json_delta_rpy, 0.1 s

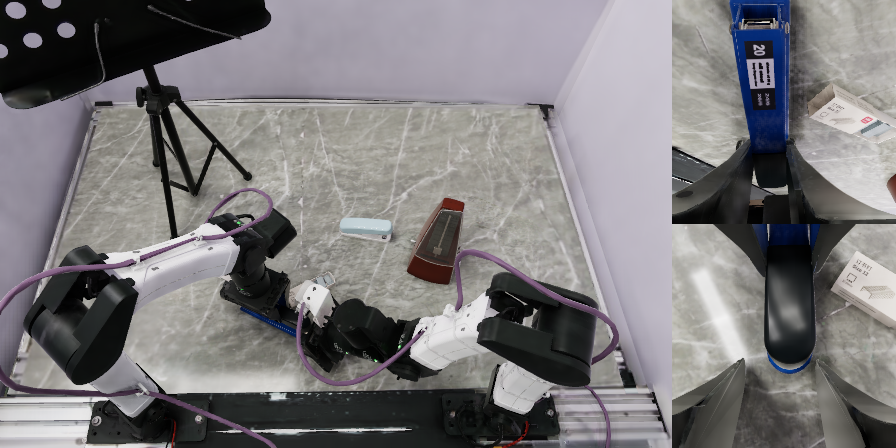R 147 29 19, 38 76 -53, 89 -45 0, 55. L 186 91 51, 1 -4 -100, 90 -44 3, 25. Camera -183 8 952, 53 -3 -85, -2 -100 2

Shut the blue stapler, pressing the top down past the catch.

{"right": {"position": {"x": -1.4, "y": -2.2, "z": 3.2}, "rotation": {"roll": -0.1, "pitch": -0.1, "yaw": 0.1}, "grip": 0.64}, "left": {"position": {"x": -0.1, "y": 0.1, "z": -0.4}, "rotation": {"roll": -0.1, "pitch": 0.1, "yaw": -0.1}, "grip": 0.21}}
